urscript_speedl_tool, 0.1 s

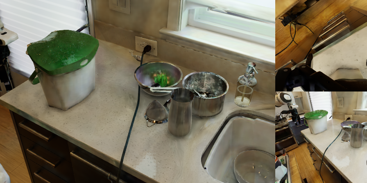R -467 699 972, 11 98 -15, -32 18 93, 83. Camera 836, 0 60 80, 100 0 0

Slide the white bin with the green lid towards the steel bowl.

speedl(in_tool([-0.029, 0.145, 0.013, 0.05, -0.27, 0.35]), a=5)
rq_move(0)
